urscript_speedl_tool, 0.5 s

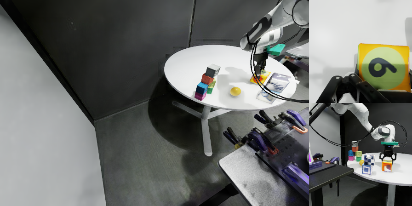R 710 540 751, 29 91 -30, -71 0 -70, 77. Camera 598, -5 71 70, 100 7 0

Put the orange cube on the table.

speedl(in_tool([0.037, 0.002, -0.076, -0.01, 0.00, 0.00]), a=5)
rq_move(1)
